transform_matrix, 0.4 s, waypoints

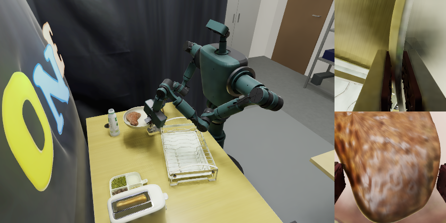R 361 -266 72, 54 -30 -79, -48 -88 0, 57. L 457 34 184, 13 -35 -93, 32 -87 37, 6. Camera 713 1007 962, -28 -77 -56, -94 34 0
right matrix: 0.692 -0.483 0.537 0.361 -0.379 -0.876 -0.298 -0.266 0.614 0.003 -0.789 0.072; gripper: 0.057
left matrix: 0.940 0.317 0.130 0.457 0.342 -0.874 -0.346 0.034 0.005 0.369 -0.929 0.184; gripper: 0.006

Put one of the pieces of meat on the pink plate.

right matrix: 0.689 -0.493 0.531 0.360 -0.385 -0.870 -0.308 -0.266 0.614 0.008 -0.789 0.025; gripper: 0.017
left matrix: 0.937 0.321 0.135 0.458 0.348 -0.871 -0.345 0.035 0.006 0.370 -0.929 0.184; gripper: 0.000
